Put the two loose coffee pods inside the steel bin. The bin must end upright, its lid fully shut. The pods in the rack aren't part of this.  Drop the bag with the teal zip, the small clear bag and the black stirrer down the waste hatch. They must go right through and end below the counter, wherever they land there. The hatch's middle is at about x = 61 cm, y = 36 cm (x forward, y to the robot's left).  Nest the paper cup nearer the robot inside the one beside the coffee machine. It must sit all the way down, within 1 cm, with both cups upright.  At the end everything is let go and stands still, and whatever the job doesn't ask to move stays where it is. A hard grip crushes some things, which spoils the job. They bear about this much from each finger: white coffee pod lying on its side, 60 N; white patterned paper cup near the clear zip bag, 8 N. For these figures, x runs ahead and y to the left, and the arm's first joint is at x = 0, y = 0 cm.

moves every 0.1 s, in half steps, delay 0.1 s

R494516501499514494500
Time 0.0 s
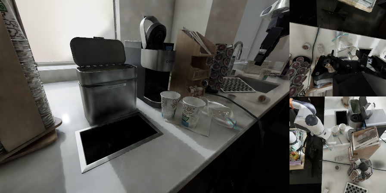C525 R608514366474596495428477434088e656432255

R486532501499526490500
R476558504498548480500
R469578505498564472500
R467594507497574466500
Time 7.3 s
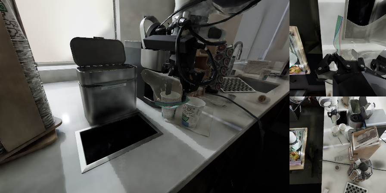C525 R524541340500600502442499582060e620434279

R290550516496506500490
R328576518494506497490
R362598514494506497490
R409606512494506497490
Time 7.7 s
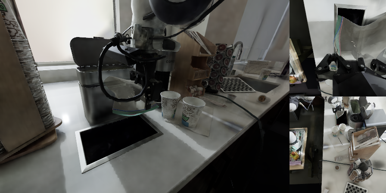C525 R498550339499600502443498582060e603443290

R437604513496504498490
R455576514
R465552515
R469520513502504502529
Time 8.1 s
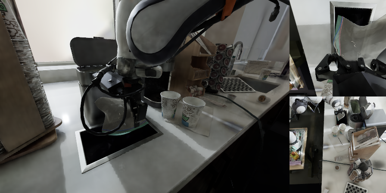C525 R492567338501600499444501583060e593452296

R473500514502504502529
R475490514502504502529
R477486514502504502527
R479488514502506502518
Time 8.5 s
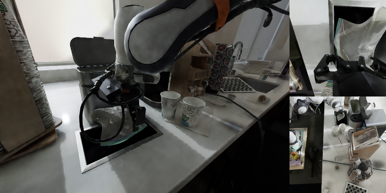C525 R491569338501600500444501583080e592454297

R481490514500506502509
R483492511
R489498507
R496502502
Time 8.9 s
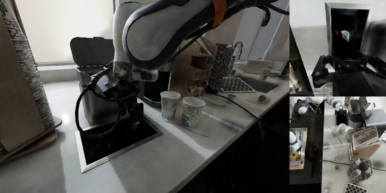C525 R488568340499600500445499584088e591454297

hold
R504500496
R504498496
R504496496
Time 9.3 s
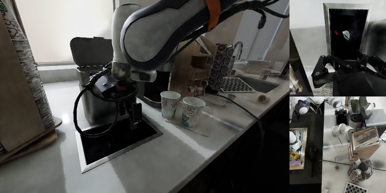C525 R488568340500600500446500584088e591456298

R502496496
R502496496
R502498496
R502498496
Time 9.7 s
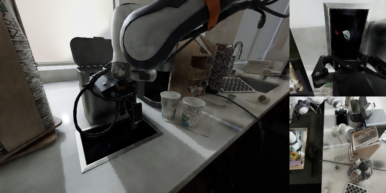C525 R488568340500600500446500584088e591455298

R502498498
R512472501
R524446504
R545400512
R567360518
R602352533498492502460
R631362543498486502460
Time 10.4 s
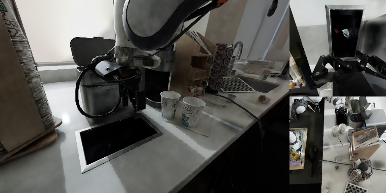C525 R492556343501600501446500584087e596450295

R662408560498478502460
R681452572498472502460
R688486576498468502461
R688504576498466502471
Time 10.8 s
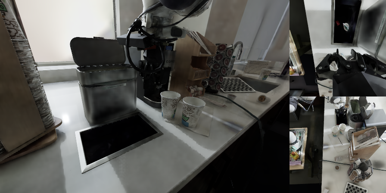C525 R511540354501600501439500579051e608441291

R682508576498464504481
R674506577499464506491
R668508578501464508500
R666510580501462508500
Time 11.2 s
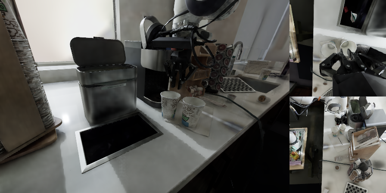C525 R539540368504600499427503568026e618437289

R643552570501468508500
R621592562501472508500
R575634538501480508500
R538660521501488506500
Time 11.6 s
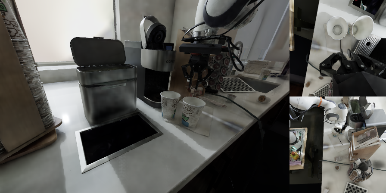C525 R561546380503600499418503557026e623436290

R511654511501492506500
R499640508501494506500
R497602510503496506500
R499572510503496506500
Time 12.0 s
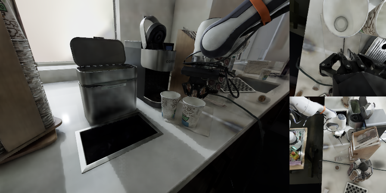C525 R564569381502600498416503555026e619440297

R501540510504498504500
R501518508504498504500
R501508508504498504500
R501504508505498506500
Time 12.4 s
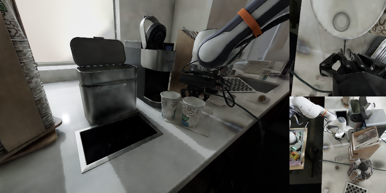C525 R564574381502600498416503555026e617442300

R501504508506498504500
R501504508504498504500
R504506502
R504506500
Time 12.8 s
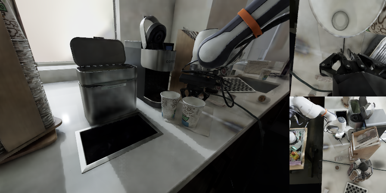C525 R564573382501600499416502554026e617442301

R502504498
hold
hold
hold
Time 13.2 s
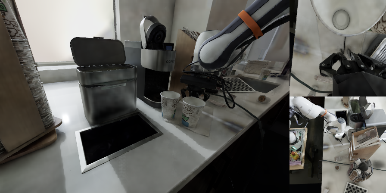C525 R564574382500600500416501554026e617442301

hold
R498510498
R498520498
R500528500
R500532500
R500524502
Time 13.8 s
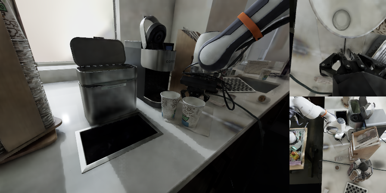C525 R564576382500600500416500554026e617442301

R500516504
R498508504
R498506504
R498506504500500500474
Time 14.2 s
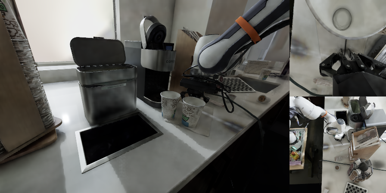C525 R564578382500600500416500554026e617443302

R498508504500500500474
R498508504500500500477
R498508502500500500487
R498508502
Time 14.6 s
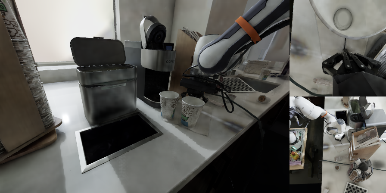C525 R564578382500600500416500554002e617443302

R498508502
R498508502
R498508502
R498508502
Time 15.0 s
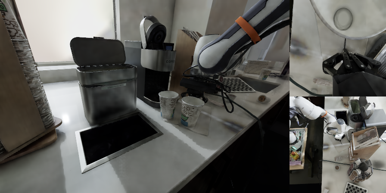C525 R564578382500600500416500554002e616443302

R498508502
R498508502
R498508502
R498508502
R498508502
R498508502
R500478500
R500450498
R502396496
R507342493
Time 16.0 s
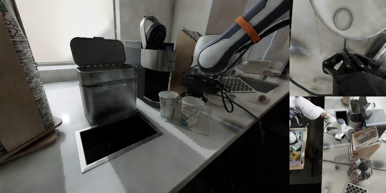C525 R563577383500600500416500554002e617442301

R500300478
R491278463
R449318433
R409366408
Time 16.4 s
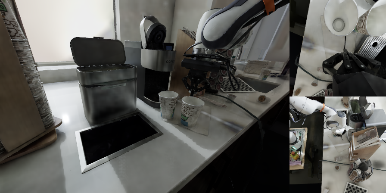C525 R560550382499600501415498553002e621437292

R377424389
R357464384496504496499
R355482387497504494499
R356486397497506494499
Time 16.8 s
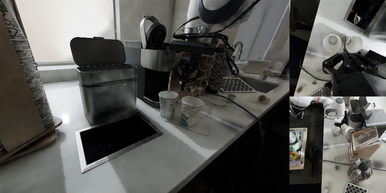C525 R540543367497600501414497551002e621435286

R357488408497506492499
R357490416499506492499
R358512428501512492499
R359534440501516490499
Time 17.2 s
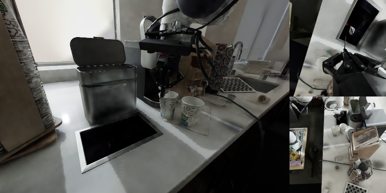C525 R516544350496600499414497551002e612438287

R373566459503522490499
R383588478503526490499
R404588496505526492499
R415580509504524494499
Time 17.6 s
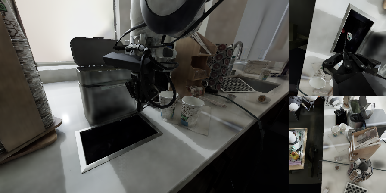C525 R497555339498600497419500558002e600446291

R436552517506520497499
R452526522506516497499
R472500524508512499534
R484482523508508499534
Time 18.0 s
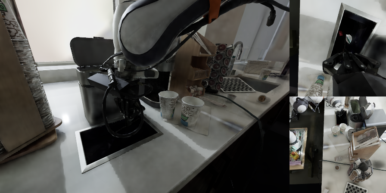C525 R488568337500600496423502564003e590454295

R494474522508506499531
R498472520508506499521
R500474518508504497512
R502476518508504497500
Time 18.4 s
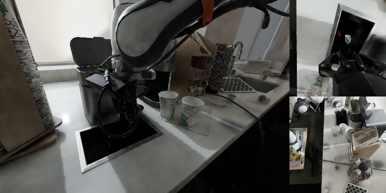C525 R486568338499600497424501565035e589456295

R503478512506504497500
R505484506
R508488501
R510492497
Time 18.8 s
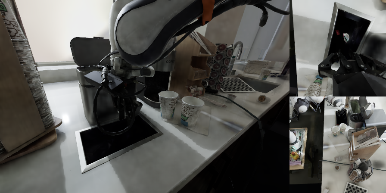C525 R486566341499600500425499566036e589456295

R508494497
R506496497
R504498498
hold
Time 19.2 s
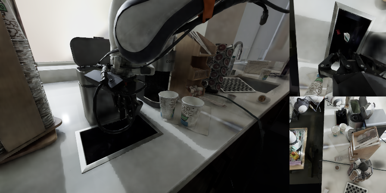C525 R486565340500600500425500567036e589455295

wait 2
R514478499
R526454502
R550410506
R572376508
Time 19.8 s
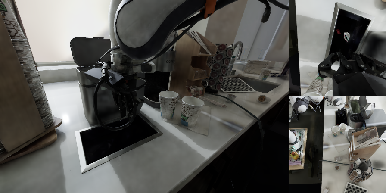C525 R487562341501600500426500567036e591453294

R609370511499490506500
R637376514499482510500
R667416514501472514500
R687450514503464516500
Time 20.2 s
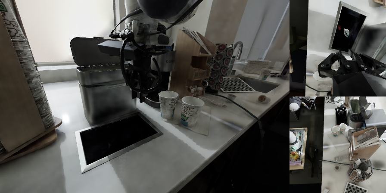C525 R500543345500600503423498564036e602444289

R693480514504458520500
R693496514506456525500
R691500516508456527500
R687498518510456527500
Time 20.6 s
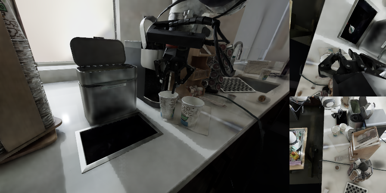C525 R527538351493600504413492548036e622434279

R671506515510460525500
R653514513510464525500
R618534510508476519500
R590548510507486515500
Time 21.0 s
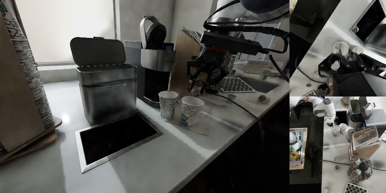C525 R553538354484599504406483531036e637430269

R558550507505492510500
R536544507505496508500
R515528509505498508500
R505512510505498508500
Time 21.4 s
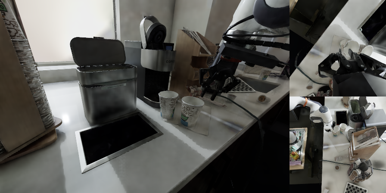C525 R563545354481598504406481527036e641430267

R499504512505498506500
R497500512505498506500
R497500512505500506500
R499500512505500506500
